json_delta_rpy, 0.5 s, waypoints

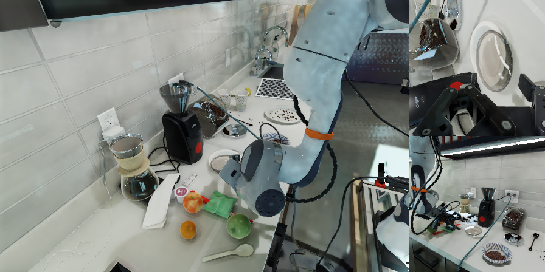R 530 -33 68, 55 -68 -48, -30 38 -88, 64. Camera 302 529 622, 43 -72 -55, -88 -48 -7

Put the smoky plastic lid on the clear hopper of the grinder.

{"arm": {"position": {"x": 13.3, "y": -13.9, "z": -23.0}, "rotation": {"roll": -0.1, "pitch": 0.0, "yaw": -0.1}}}
